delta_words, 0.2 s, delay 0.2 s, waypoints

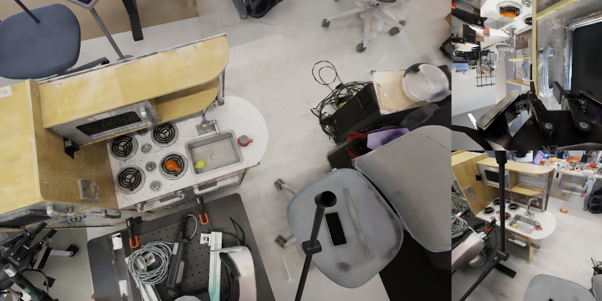R -535 742 -19, 49 26 83, -86 1 51, 36. Camera 1070, 0 96 29, 100 0 0

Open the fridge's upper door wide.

R right 13 down 5 away 26 ccw 2 open 1
